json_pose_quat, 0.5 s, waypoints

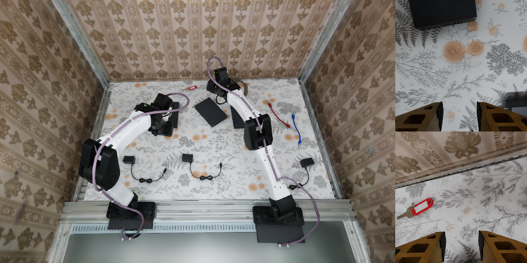R 639 -36 83, 70 27 -66, 2 -93 -36, 31. L 326 185 127, 27 -3 -96, -12 -99 -1, 31. Camera -161 -9 975, 50 5 -86, 4 -100 -3
{"right": {"position": [0.639, -0.036, 0.083], "rotation": [0.172, -0.910, 0.059, -0.373], "gripper": 0.031}, "left": {"position": [0.326, 0.185, 0.127], "rotation": [0.005, 0.989, -0.060, 0.135], "gripper": 0.031}}

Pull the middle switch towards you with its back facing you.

{"right": {"position": [0.632, -0.029, 0.057], "rotation": [0.171, -0.921, 0.061, -0.343], "gripper": 0.030}, "left": {"position": [0.310, 0.195, 0.123], "rotation": [0.013, 0.991, -0.064, 0.115], "gripper": 0.030}}
